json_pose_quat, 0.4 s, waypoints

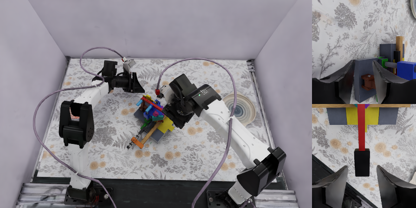R 290 -78 199, 20 27 -94, 80 -61 -1, 50. L 499 104 87, 31 -80 -51, -47 -60 65, 32. Camera -5 10 909, 46 2 -89, 2 -100 0
{"right": {"position": [0.290, -0.078, 0.199], "rotation": [0.077, -0.884, -0.437, -0.149], "gripper": 0.050}, "left": {"position": [0.499, 0.104, 0.087], "rotation": [0.424, 0.857, -0.149, 0.254], "gripper": 0.032}}

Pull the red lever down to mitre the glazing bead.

{"right": {"position": [0.298, -0.067, 0.186], "rotation": [0.083, -0.879, -0.440, -0.163]}, "left": {"rotation": [0.423, 0.857, -0.149, 0.254], "gripper": 0.033}}
